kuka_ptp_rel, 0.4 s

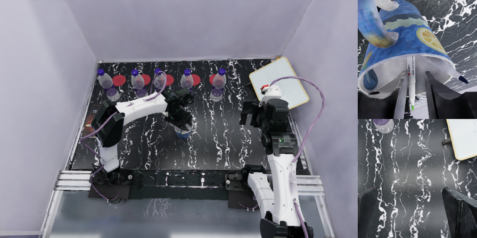R joints 1 37 51 -45 -1 1, 226 -298 248, 86 2 -51, 2 -100 0, 91. L joints -49 108 84 -56 1 -108, 236 -24 93, 11 -17 -98, 84 -50 18, 24. Camera -214 -38 958, 49 5 -87, 6 -100 -3

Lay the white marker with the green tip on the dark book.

L: PTP_REL {A1 0.17, A2 -0.04, A3 -0.22, A4 0.21, A5 0.43, A6 0.39}
L: GRIP(23.9)
